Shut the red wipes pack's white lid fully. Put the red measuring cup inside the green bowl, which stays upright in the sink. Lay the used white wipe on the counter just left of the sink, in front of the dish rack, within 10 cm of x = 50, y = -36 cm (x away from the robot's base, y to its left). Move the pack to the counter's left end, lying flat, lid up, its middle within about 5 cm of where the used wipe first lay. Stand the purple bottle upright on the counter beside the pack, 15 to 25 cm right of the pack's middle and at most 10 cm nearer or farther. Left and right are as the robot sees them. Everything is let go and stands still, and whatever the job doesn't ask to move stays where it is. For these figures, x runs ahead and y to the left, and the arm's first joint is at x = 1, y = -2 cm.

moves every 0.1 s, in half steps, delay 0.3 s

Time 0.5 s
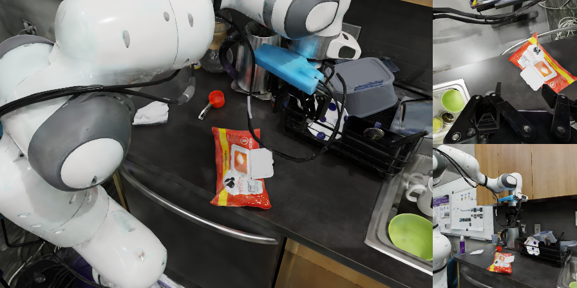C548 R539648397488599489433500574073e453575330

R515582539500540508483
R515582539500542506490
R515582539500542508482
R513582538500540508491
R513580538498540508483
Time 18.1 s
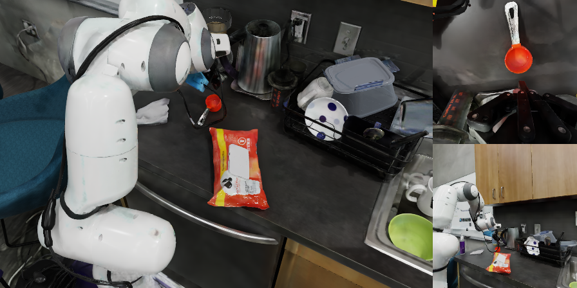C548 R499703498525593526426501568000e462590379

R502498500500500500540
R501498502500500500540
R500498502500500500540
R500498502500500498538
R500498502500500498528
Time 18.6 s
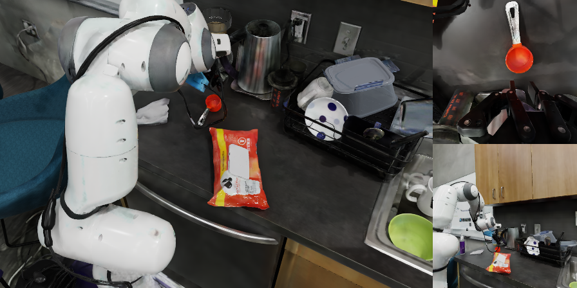C548 R499703497525593526427501568034e462590379

R501498502500500498520
R501498502500500498511
hold
hold
hold
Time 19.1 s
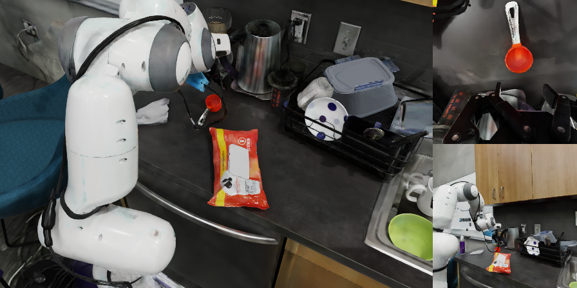C548 R499703498525593526426501568075e462590379

hold
hold
hold
hold
hold
R494512492497492503500
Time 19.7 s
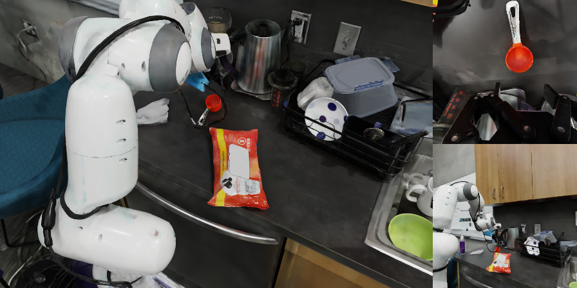C548 R499702498525593526426501567076e462590379

R488522483496482507500
R482542473493474511500
R479560468492470515500
R485568476497476512500
R491572487500484508500
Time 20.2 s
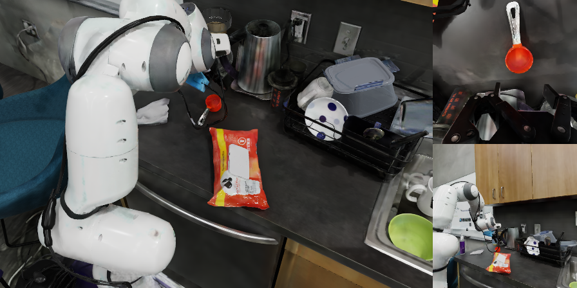C548 R499703497524594525424501565076e462590379

R495568497502490507500
R495560503503492505500
R497542505503492505500
R501526504503494503500
R503516505503494503500
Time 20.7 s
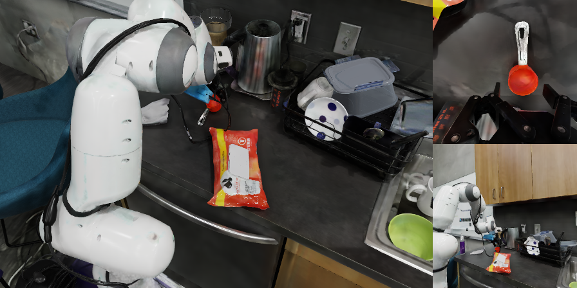C548 R497713493518596523419501559076e464591380

R503510505503494503500
R503510505503494503460
R503510505503494503460
R501510504503496503460
R498510501503498503460
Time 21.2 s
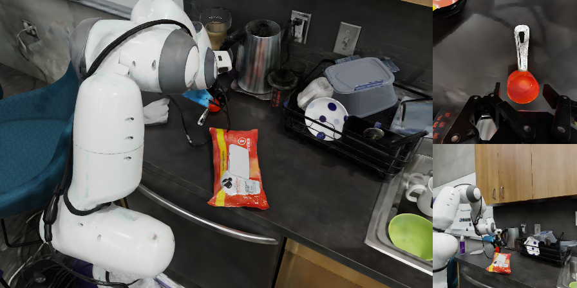C548 R496716493517596524419500558075e465593382

R496508501501498502460
R494508499500500500460
R495508497500500500460
R495506497500500500460
R495508497
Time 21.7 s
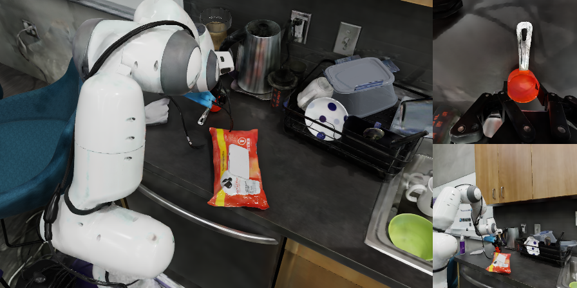C548 R497717494516595526417498556053e466593382

R495508497
R495508495
R497506495
R497490495
R497472495
R497448495
R497424495
R502406492
R506396491
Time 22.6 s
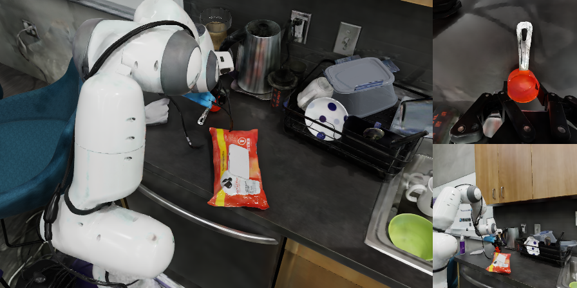C548 R497716494515595527417498556053e466593381

R511414490
R511438490
R511458490
R509470490
R508474492
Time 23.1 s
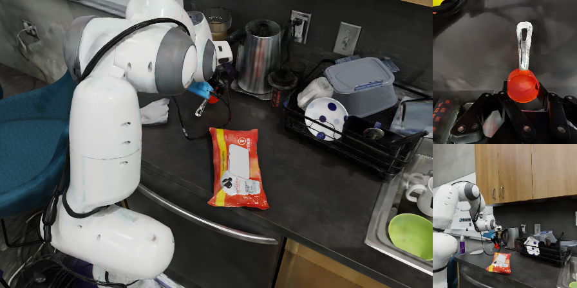C548 R495707495515595527417497556052e464590378

R508472492
R508472494
R505476497
R502484499
R500496502
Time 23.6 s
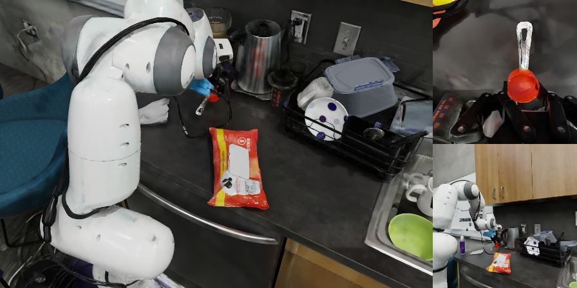C548 R496705494515595526417498556052e464589376

R500504502
R501506502
R501506502
R501506502
R501506502
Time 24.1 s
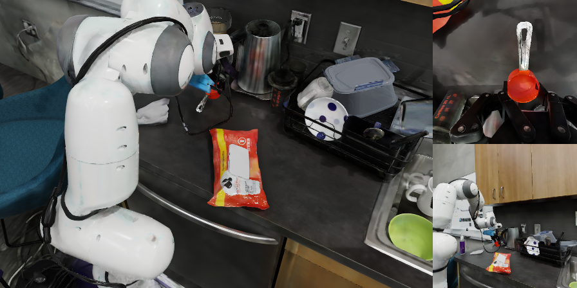C548 R496702493516595526417498556052e463587374

R501506502
R501506504
R501506504
R501504504
R501500504
R501498504
R500498506
R501498504
R501498504
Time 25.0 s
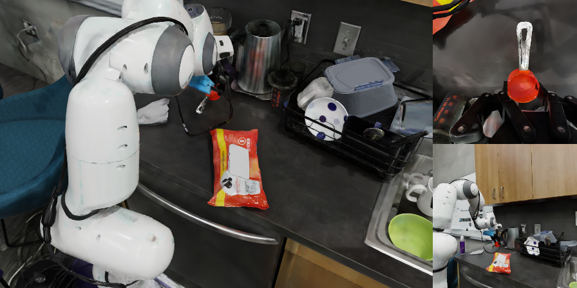C548 R496703493515595525417498556052e464588375

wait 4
R514496485501508502490
R531490466503516505490
R548484446504524509490
R559476428506530510490
R561470412506532510490
R559466403506532510490
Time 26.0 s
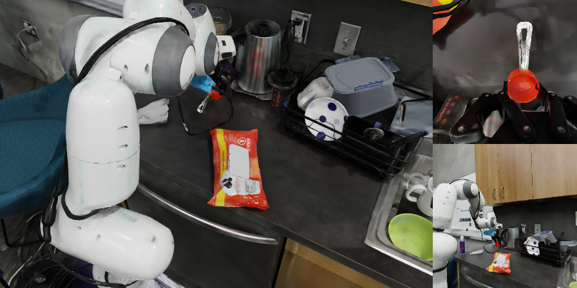C548 R499702493515596526420496559052e464587374

R554464400506532510490
R550466399506532510490
R548466399506532510490
R548468399505532512490
R548470399505532512490
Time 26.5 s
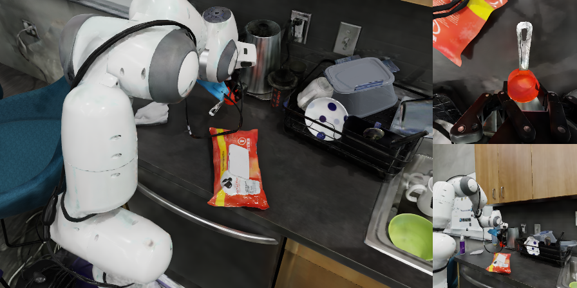C548 R512699482513596526433489574052e466584368

R547470401505532512490
R547472401505532512490
R545472400503532511490
R544472400503532511490
R540472399503532513490
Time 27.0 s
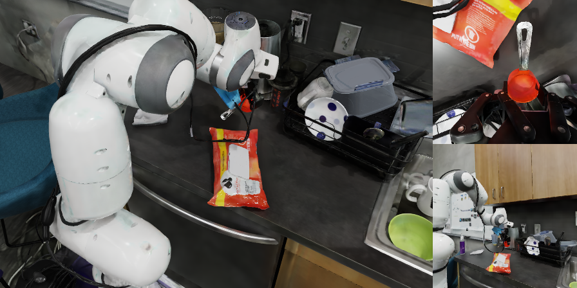C548 R525695468511595528451481585052e465581360

R538474398502532515490
R536474398502532515490
R535474400502532515490
R533476399502532517490
R531478401502532517490
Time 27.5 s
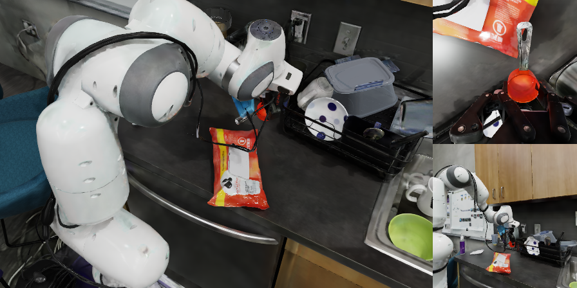C548 R537691454511595529471475592052e464579353

R531478401502532517490
R530480402502532517490
R528482402502534517490
R530484404502534517490
R529484406503536519490
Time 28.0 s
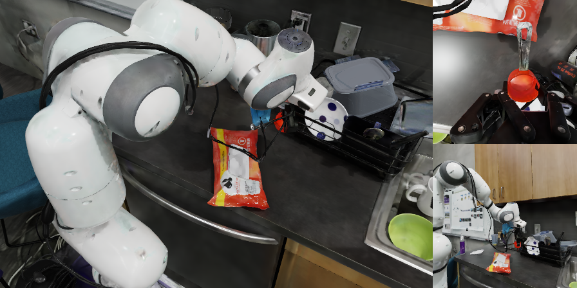C548 R549688439510595530491471595052e464577347

R530486411503536519490
R534486414503538519490
R539486419503538519490
R542484424503538519490
R545486427503538519490
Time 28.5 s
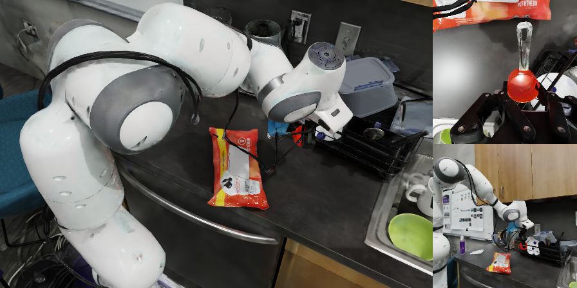C548 R560687423508595530512469594052e465577344

R551488428501538519490
R554494431501538521490
R558498432501538521490
R562502435501538521490
R563504435501538521490
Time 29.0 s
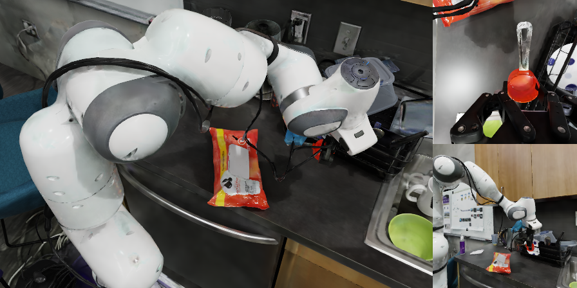C548 R570685408507595531534468588052e467577341

R565504436501538523490
R565504436501538523490
R567504438501538523490
R569504439501538523490
R570506441501538523490
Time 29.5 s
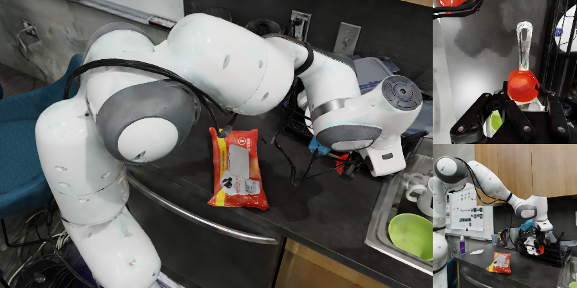C548 R582685395505595532554470579052e473579343

R572508442501538523490
R574510442501538523490
R576514445499538522490
R579518449499538522490
R580522452499540522490
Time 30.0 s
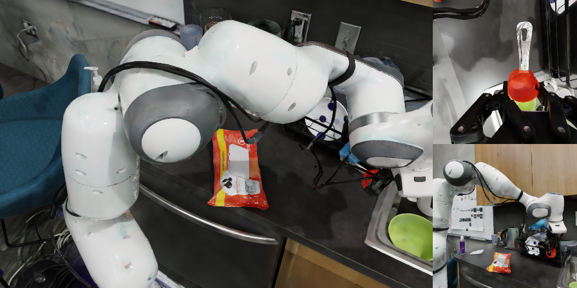C548 R596686383503594533572475565052e482583346

R582528459499540522490
R583532463499538522490
R585540472499536522490
R586544478499536522490
R585552490499534522490
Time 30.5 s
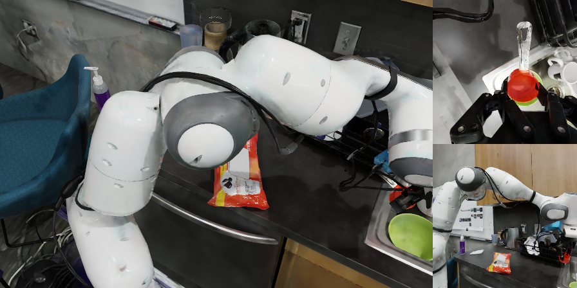C548 R610689373502594534586481548052e495591349

R581556497497532520490
R559542504498524516490
R550540513497520514490
R541534516499518514490
R537528517499516512490
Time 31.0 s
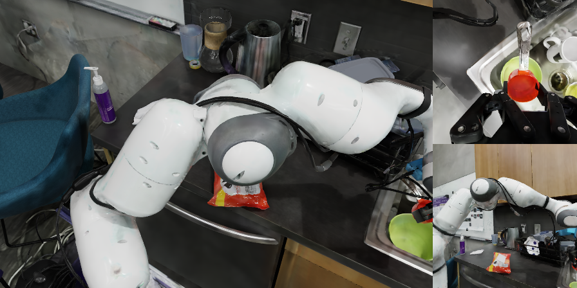C548 R625698370500594535594489531052e509604351

R530524514499514512490
R524520512500514510490
R518516511500512510490
R514512510502512509490
R510510511502510509490
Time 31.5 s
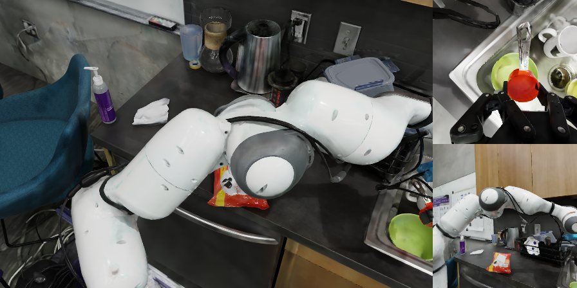C548 R633705372499594534597492525052e516614352

R508508508502510509490
R508508508500510510490
R508508510500510510490
R504506507500510508490
R500502506500508508490
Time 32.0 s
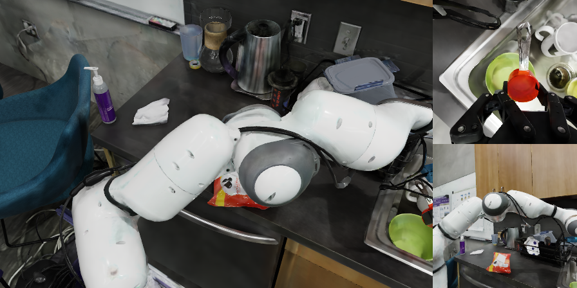C548 R636709373499594534597493523052e519619352

R497498503500508508490
R495496503500508508490
R494494500500508508490
R492494500500508508490
R494496500500506506490
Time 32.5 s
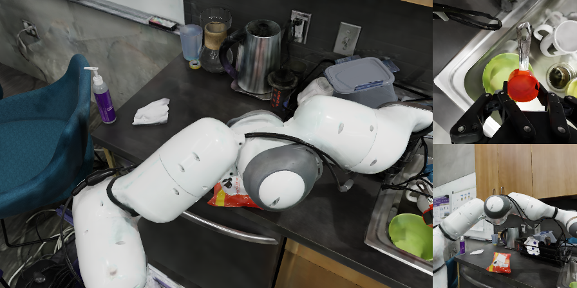C548 R637710374498594534597494522052e521622352

R496498499
hold
hold
hold
hold
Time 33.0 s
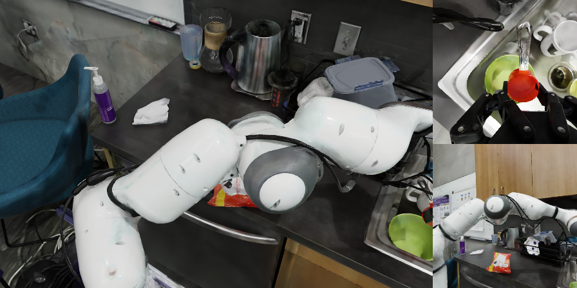C548 R637709375497594535598497518052e521623351

hold
hold
hold
hold
R502520500500498498490
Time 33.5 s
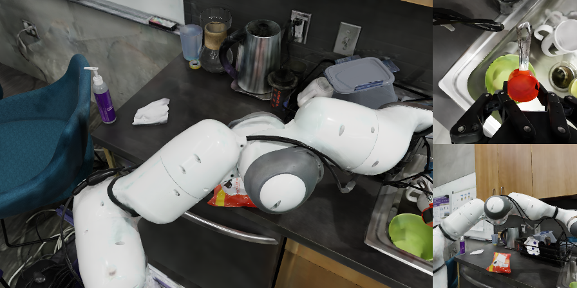C548 R637710375496594534598497518052e521623351

R502542500503496497490
R504568501503494497490
R507586498503494495490
R509596498503494495490
R510596500504496493490
R510588502504496493490
R512574503504496493490
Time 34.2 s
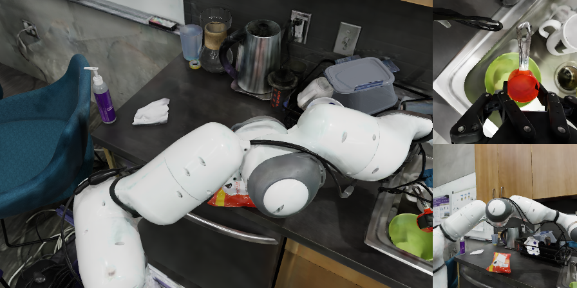C548 R636718374494594534598499519052e523626351

R512560503504496493490
R514536503504496493490
R516528504506498491490
R516524504506498491490
R514526503506498493490
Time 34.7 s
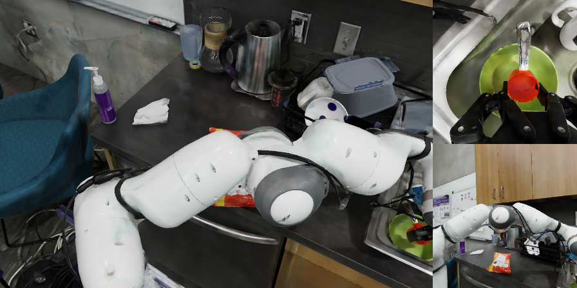C548 R635734374494594533598500520052e525633352

R512524503504496493490
R514522503504496493490
R514522503504496493490
R514522503504496493490
R514522503504498493490
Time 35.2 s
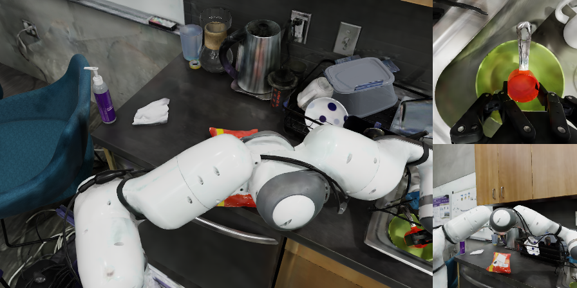C548 R635738374494594534598499520052e526636351

R514518503504498491490
R512512503504498491490
R512508503504496493490
R510504502506496493490
R510502502506496493490
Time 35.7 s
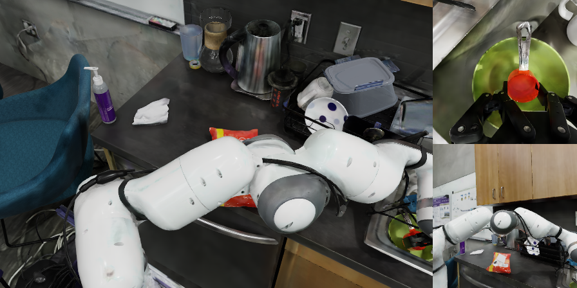C548 R636741374494594533598499519052e526638351

R510502502506496493514
R508504500503498495510
R504504499501498496510
hold
hold
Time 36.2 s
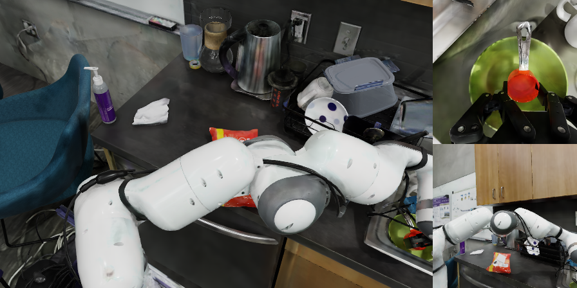C548 R637742374496594535598497521055e527639351

hold
hold
hold
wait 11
R498474500
R498450500
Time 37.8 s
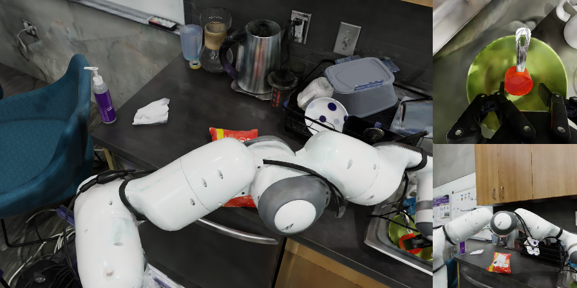C548 R637743375497593535598495521062e526639351

R498422500
R495402497
R487392495
R481388493498502508500
R469392490496500507500
R462398488496500507500
R440412485494496507500
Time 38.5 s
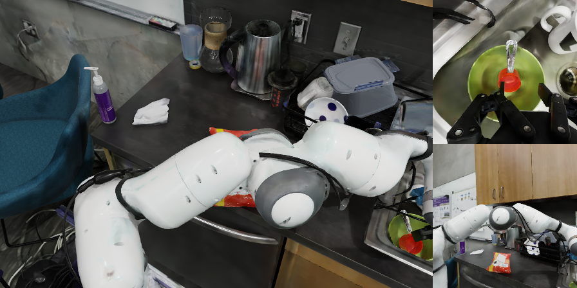C548 R640730376500593537597492522062e525633351

R420424482495494505500
R398442479495490505500
R384454477496486501500
R381462474496484499500
R377466473497482497500
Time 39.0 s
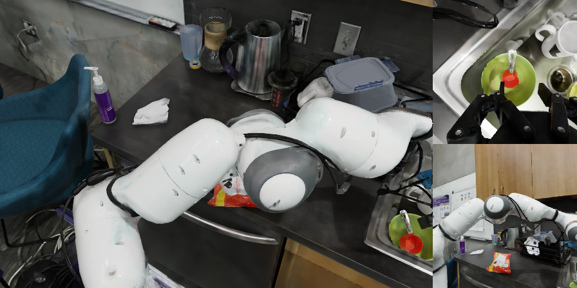C548 R635713375499593536597492524062e520620351

R377466473495482495500
R377464473495482495500
R381462474496482493500
R382462479498480493500
R383462483498478491500
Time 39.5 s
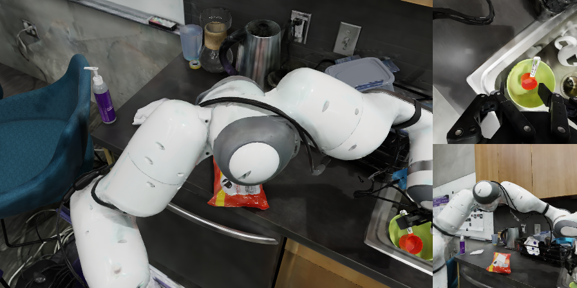C548 R618708372497594534594491533062e508603352

R386462484496476491500
R387464490497472489500
R388464495495470486500
R391466498495468486500
R394466504496466484500
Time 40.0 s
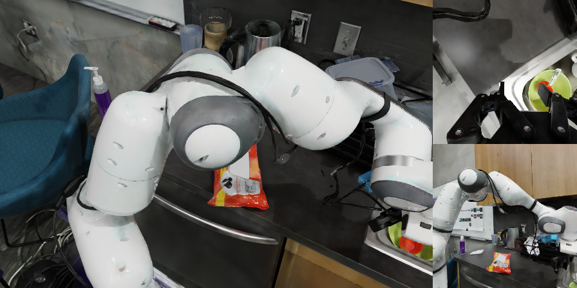C548 R599705370496594533589488544062e494590349

R397466509498462485500
R402468515496458483500
R404468520496456483500
R409470527496454483500
R412472532497452481500
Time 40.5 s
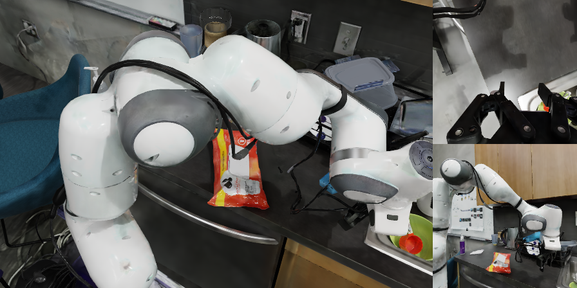C548 R580702372496595529577484562062e479581343

R415474536497450481500
R418476539497448481500
R423476543497448481500
R427478544497446481500
R431478545495446480500
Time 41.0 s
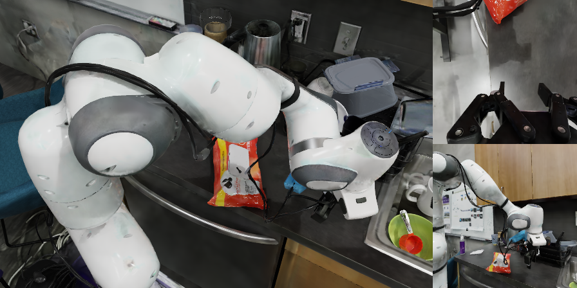C548 R562701379495597526553481583062e466577337

R435480546495446480500
R437480548497446481500
R436480550496446483500
R438478551496448483500
R439478553496448484500
